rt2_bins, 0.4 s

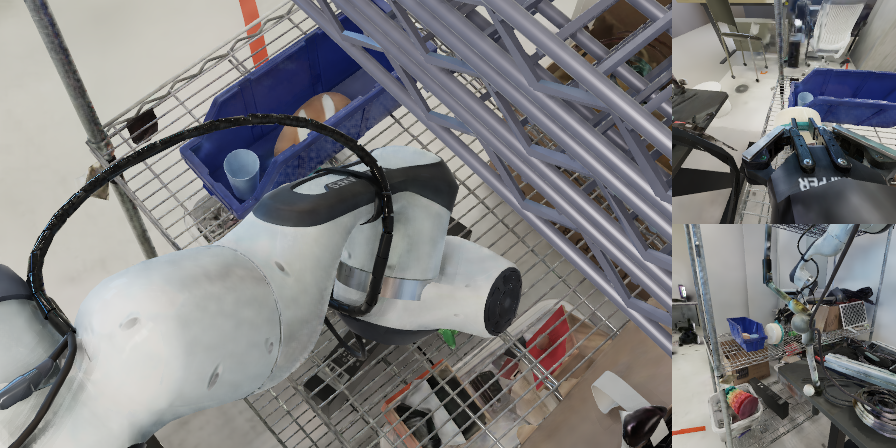R 628 155 149, -15 81 -57, 98 18 1, 26. Camera 357 -274 1140, 28 35 -89, 79 -61 0

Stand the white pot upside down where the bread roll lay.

0 133 99 122 108 125 127 255
